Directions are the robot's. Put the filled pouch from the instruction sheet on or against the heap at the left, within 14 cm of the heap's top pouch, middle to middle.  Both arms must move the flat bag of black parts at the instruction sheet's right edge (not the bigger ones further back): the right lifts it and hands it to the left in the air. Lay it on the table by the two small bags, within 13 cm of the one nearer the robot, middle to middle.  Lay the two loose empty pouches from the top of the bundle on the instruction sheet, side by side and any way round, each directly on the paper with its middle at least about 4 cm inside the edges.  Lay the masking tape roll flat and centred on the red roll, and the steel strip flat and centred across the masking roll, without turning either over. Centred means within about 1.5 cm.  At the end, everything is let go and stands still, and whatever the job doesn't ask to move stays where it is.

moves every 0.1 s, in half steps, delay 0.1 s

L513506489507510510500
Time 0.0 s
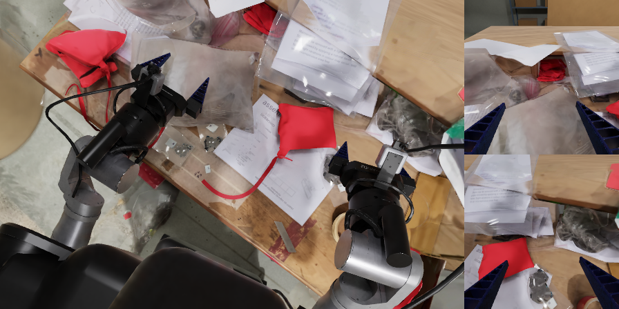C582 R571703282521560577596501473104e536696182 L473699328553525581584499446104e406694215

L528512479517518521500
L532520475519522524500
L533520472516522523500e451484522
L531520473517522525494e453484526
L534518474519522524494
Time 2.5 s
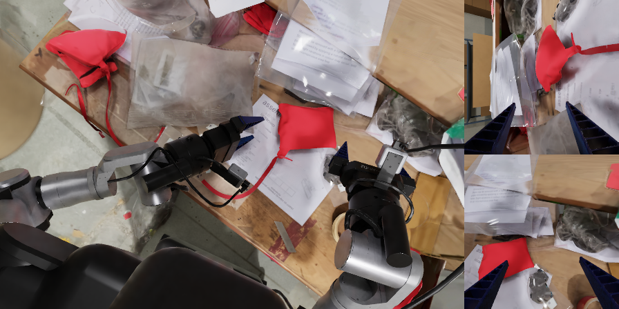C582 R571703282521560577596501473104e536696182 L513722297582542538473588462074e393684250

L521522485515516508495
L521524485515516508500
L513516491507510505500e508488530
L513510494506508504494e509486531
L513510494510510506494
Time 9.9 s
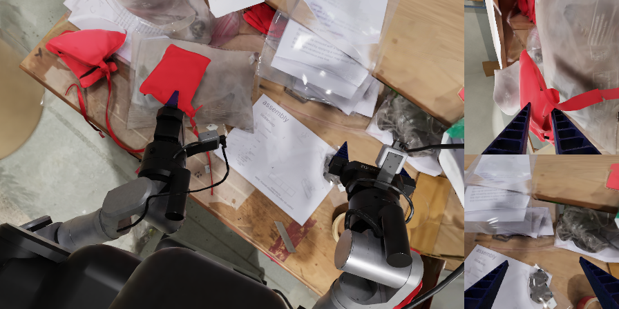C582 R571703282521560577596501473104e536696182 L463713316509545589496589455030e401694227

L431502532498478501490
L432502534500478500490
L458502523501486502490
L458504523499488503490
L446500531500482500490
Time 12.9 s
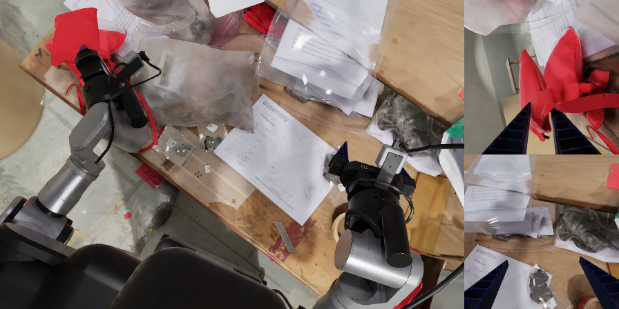C582 R571703282521560577596501473104e536696182 L406720346461545580520589460030e398691238

L497504499
L497504499
L497504499
L497504499
hold
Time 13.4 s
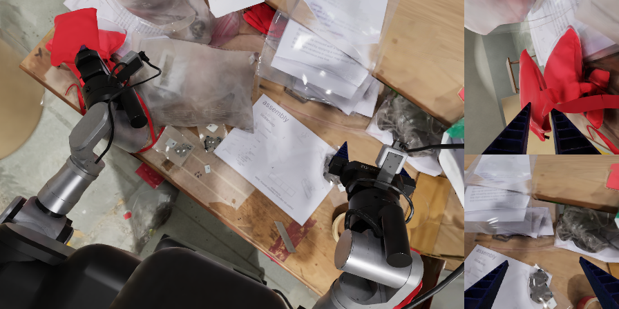C582 R571703282521560577596501473104e536696182 L406720346461545580520589459030e398691238

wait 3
L500502500500500500528
L500502500500500500528
L500500500500500500523
L503496501502500499505
L501496502
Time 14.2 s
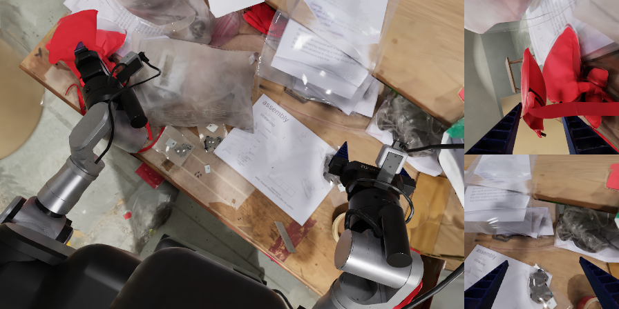C582 R571703282521560577596501473104e537696182 L406721346461546580520589459056e398691238

hold
hold
R498518487491490500500 L513496473
R496536478481478498500 L527494446
R504530480486484498500e563484475 L525500456
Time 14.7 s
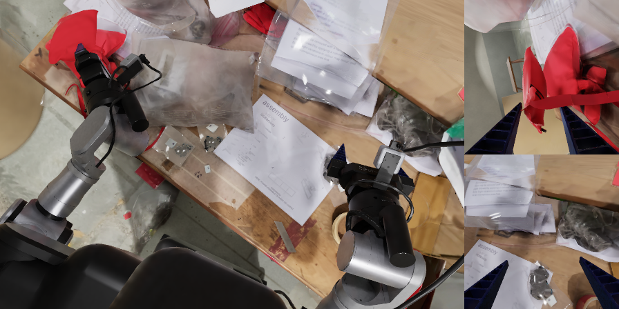C582 R570705280517563576598500479104e539695181 L407720343460545580520589460056e398691237

R502530481484484499500e571480471 L525496465496500493500
R496546473477476498500 L531494460494500487500
R496550470475472499500 L537494466488502477506
R498548470475474499500 L531494478487502469506
R503548470477474498500 L527486487487500466508
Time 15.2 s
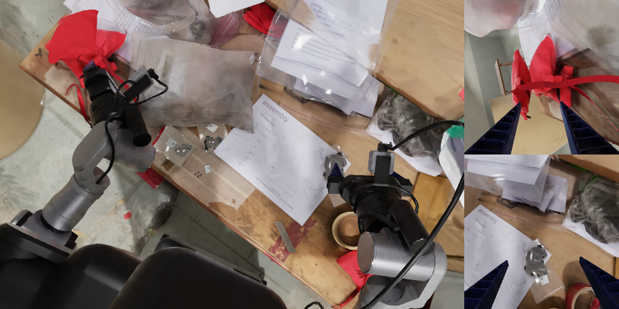C582 R569715274503576565600497500104e553691177 L415719333468555577531583453060e400693232

R498548470477472498500e551472495 L530488487486500467505
R496550470475474499500e555470497 L531484491486500467506
R497548472475472499500 L531484491487502466500
R495550476478476500500 L530484489487502466506
R497552481481480498500 L530486487486500467505
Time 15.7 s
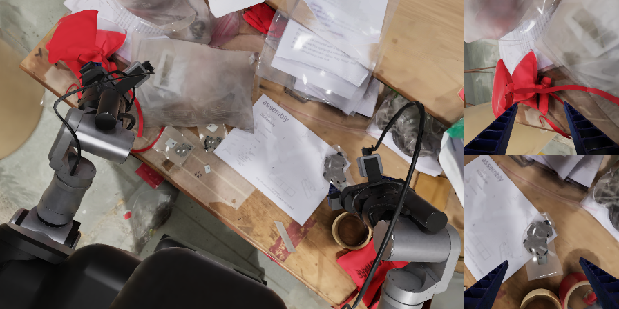C582 R569727267490588547597498525104e564685177 L424718329489573568553562442069e401693234

R494562492489488501500e512492501 L529484490486500467507
R496568502e499500494 L529486490486500467505e489492523
R496546497 L528488488486500467506e482490518
R498518496 L525488487486500467500
R500502500 L528490484482498473506
